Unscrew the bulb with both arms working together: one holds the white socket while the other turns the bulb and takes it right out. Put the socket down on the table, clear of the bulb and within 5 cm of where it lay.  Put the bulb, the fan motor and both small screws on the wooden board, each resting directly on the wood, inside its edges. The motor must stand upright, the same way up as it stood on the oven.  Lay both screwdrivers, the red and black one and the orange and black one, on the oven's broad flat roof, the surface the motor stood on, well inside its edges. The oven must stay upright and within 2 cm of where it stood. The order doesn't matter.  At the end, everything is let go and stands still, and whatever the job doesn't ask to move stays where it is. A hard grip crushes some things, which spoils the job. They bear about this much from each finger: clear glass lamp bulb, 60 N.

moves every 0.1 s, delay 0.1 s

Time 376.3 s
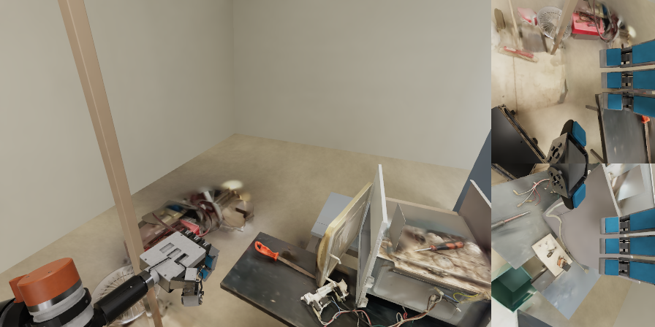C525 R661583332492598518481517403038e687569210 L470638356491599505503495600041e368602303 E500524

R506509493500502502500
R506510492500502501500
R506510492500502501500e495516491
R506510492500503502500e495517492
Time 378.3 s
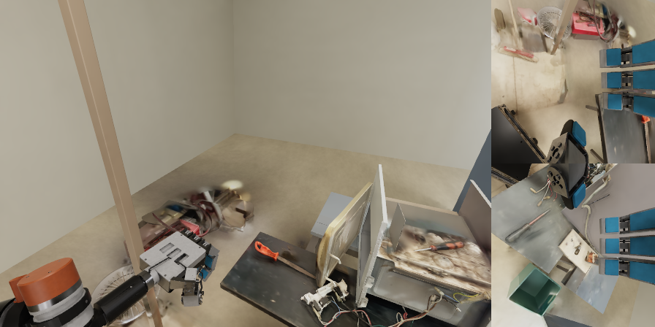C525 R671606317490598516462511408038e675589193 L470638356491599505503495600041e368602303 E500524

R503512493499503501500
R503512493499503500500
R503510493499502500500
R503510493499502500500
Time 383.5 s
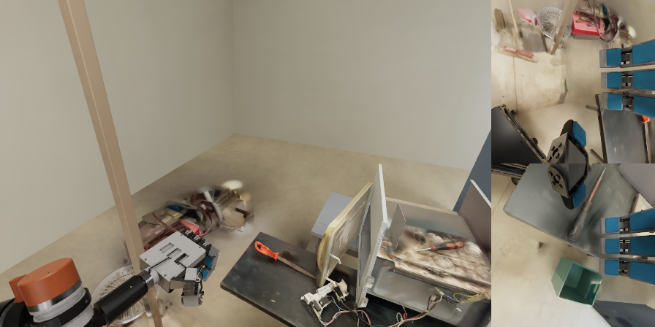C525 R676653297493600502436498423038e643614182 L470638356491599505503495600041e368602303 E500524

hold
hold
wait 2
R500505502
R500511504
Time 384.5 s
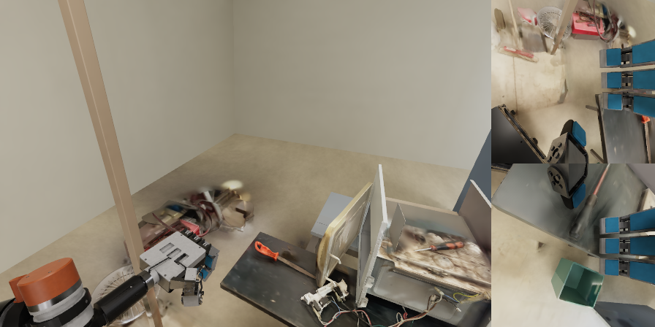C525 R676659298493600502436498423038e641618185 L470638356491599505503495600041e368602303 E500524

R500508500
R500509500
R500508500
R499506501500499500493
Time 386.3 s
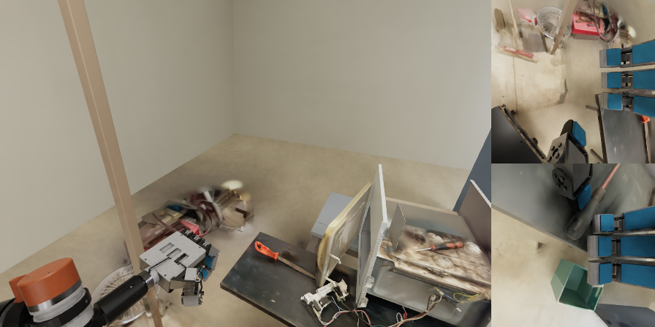C525 R675665300494600502437498422008e640621187 L470638356491599505503495600041e368602303 E500524

hold
R500495500
R500490500
R500487500
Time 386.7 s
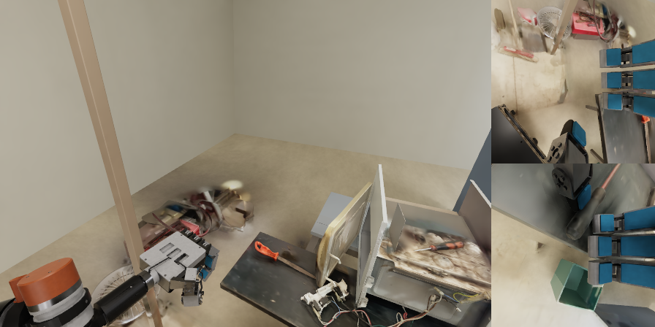C525 R675664300493600502437498422008e641620187 L470638356491599505503495600041e368601303 E500524

R500486500
R500486500
R500490500
R501496500
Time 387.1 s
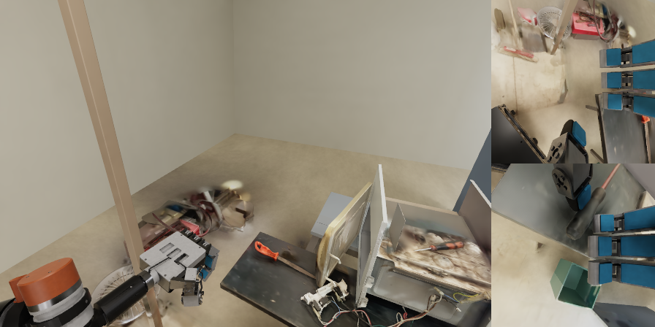C525 R675658300493600502437498422008e642618185 L470638356491599505503495600041e368602303 E500524

hold
hold
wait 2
R500494500
R500488500499499500500
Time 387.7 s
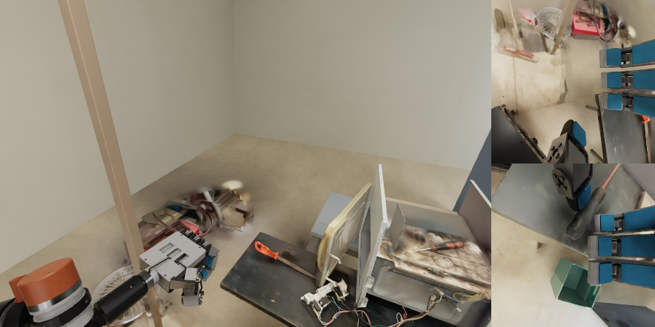C525 R675657300494600502437498422008e643617185 L470638356491599505503495600041e368602303 E500524

R500486500
R501486500500498499500
R501486500500497500500
R501486500
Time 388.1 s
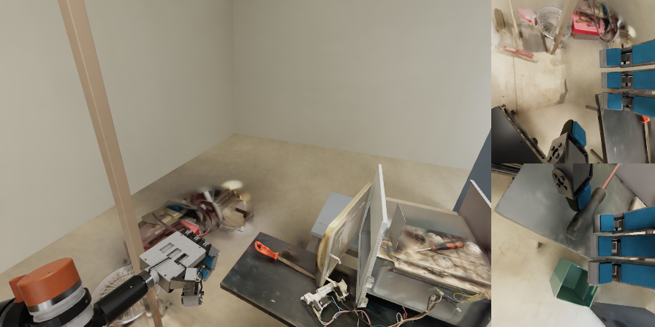C525 R675652300493600501439497421008e646613183 L470638356491599505503495600041e368602303 E500524

R501486500499498499500
R501486500
R500492500
R500492500499499499500
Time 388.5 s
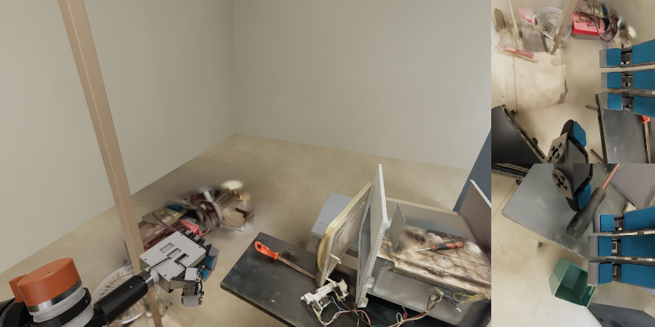C525 R675646300494600500441497420008e651608182 L470638356491599505503495600041e368602303 E500524

R500487500499498500500
R501486501500497500500
R501486501500498499500
R501486501499498499500
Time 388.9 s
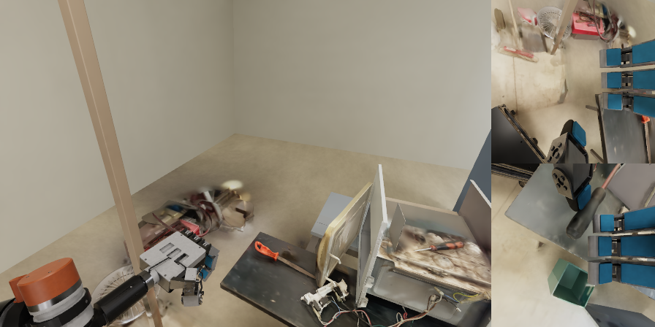C525 R676641300494600500443496418008e654604182 L470638356491599505503495600041e368602303 E500524

R500486501
R500486501499498499500
R501486500
R501486501499498499500
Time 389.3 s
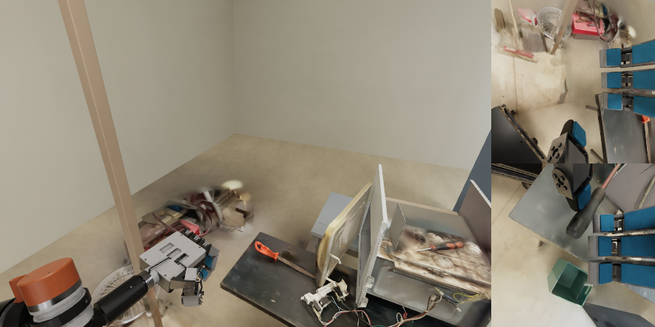C525 R676635300495600498445496416008e659599182 L470638356491599505503495600041e368602303 E500524

R500486501499497499500
R500486501499497499500
R500486502e508492503
R500486502500498500500e507494503
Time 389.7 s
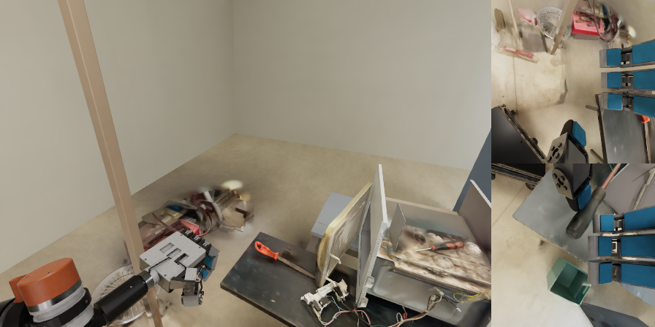C525 R676629301496600497448495415008e663593182 L470638356491599505503495600041e368602303 E500524

R501486502500497499500
R501486501499497499500
R501486501
R500492501
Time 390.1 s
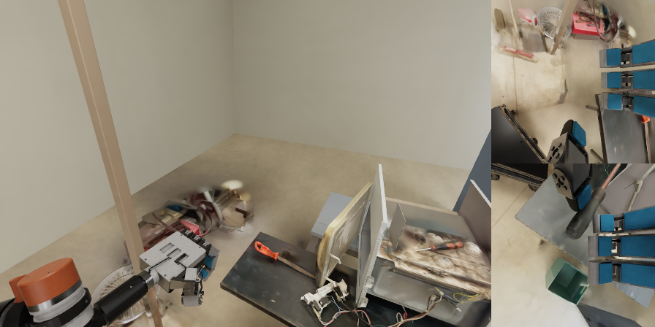C525 R676623302496600496451495413008e666589183 L470638356491599505503495600041e368602303 E500524

R500492502499498499500
R500488502
R500486502499498500500e507492504
R500486502499497500500
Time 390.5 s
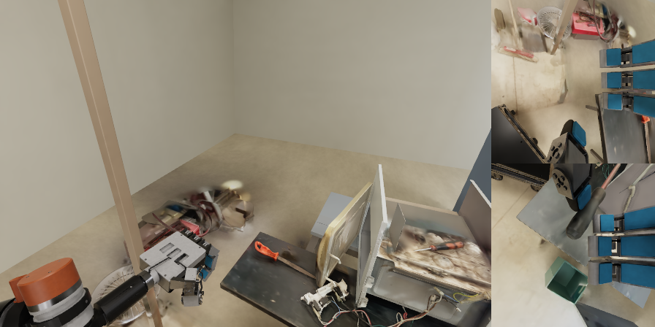C525 R675619302497600495453494412008e669584184 L470638356491599505503495600041e368602303 E500524

R501486503500497498500
R500486503499497499500
R500486502
R500486502499498499500
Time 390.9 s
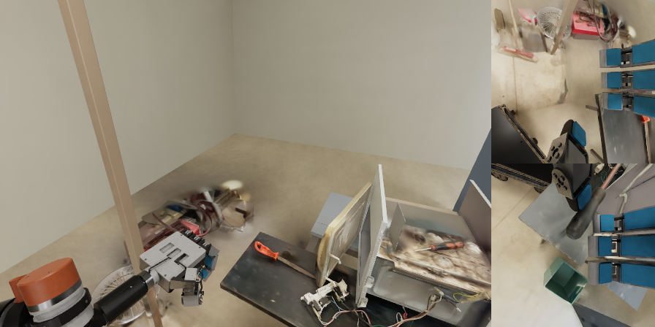C525 R675613303498600493457493410008e672580186 L470638356491599505503495600041e368602303 E500524

R500492502
R500493502500498499500
R499488503e505495505
R499486503499498500500
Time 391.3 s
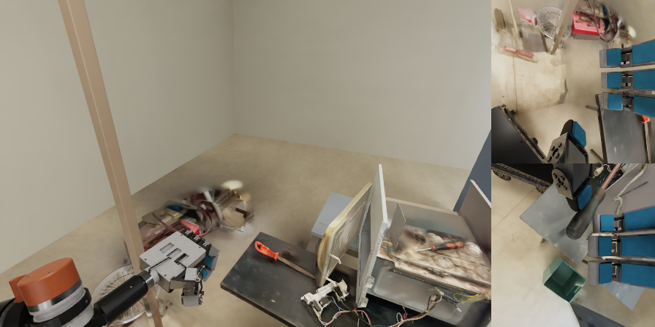C525 R675608304499600493459493409008e674576187 L470638356491599505503495600041e368602303 E500524

R500486503499497499500
R499487504499497499500
R499487504499497499500
R499486503
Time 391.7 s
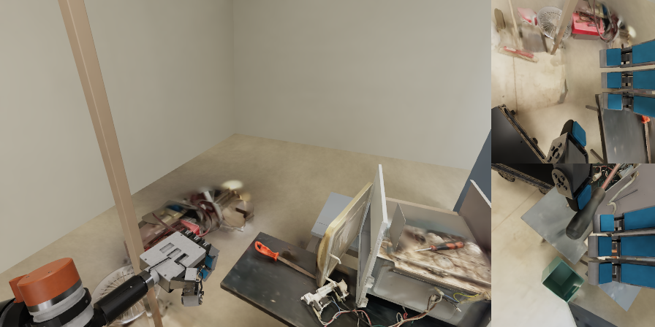C525 R675602306500600491463492408008e677571190 L470638356491599505503495600041e368602303 E500524

R499486503499498500500e505494507
R499487504499497499500e507495509
R500486506500497498500
R499487505500497499500
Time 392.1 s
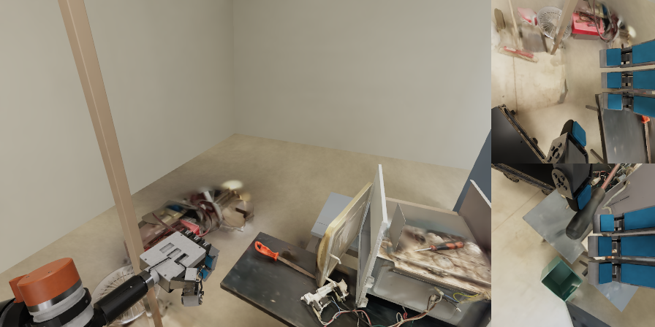C525 R674597307501600490466491406008e679567193 L470638356491599505503495600041e368602303 E500524

R498487505499497500500
R498487505499498500500
R498487505499498499500
R498487505499497499500
